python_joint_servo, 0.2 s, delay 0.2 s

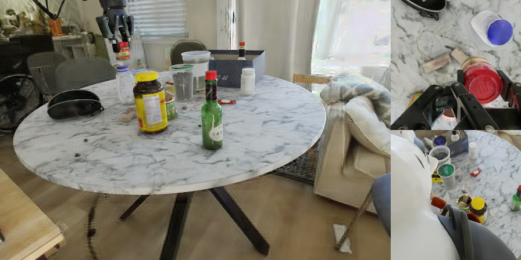R joints 121 -11 -120 -124 -11 129 85, 548 1 204, 0 2 -100, 98 21 0, 45. Camera 85 -659 280, 70 56 -44, 61 -79 -5
arm.servo_j([2.110, -0.185, -2.090, -2.164, -0.196, 2.245, 1.486])
arm.gripper.move(0.045)

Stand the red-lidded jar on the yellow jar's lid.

arm.servo_j([1.933, -0.012, -2.045, -2.252, -0.024, 2.258, 1.304])
arm.gripper.move(0.005)
